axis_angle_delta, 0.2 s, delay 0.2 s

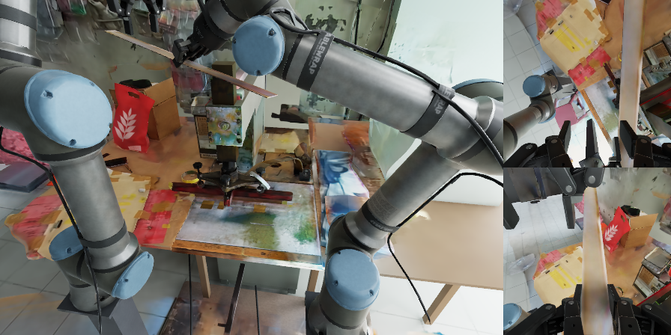R 280 100 598, 39 72 -57, 88 -47 0, 35. L 253 180 668, 5 11 -99, 89 -47 -1, 64. Camera -392 -178 740, 82 13 -55, 15 -99 0

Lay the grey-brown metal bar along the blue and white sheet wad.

right position: 11.4 -12.6 3.7; rotation: 0.09 -0.07 -0.99 19.3; gripper: 0.0
left position: 0.0 0.0 0.0; rotation: 0.33 0.93 -0.13 0.1
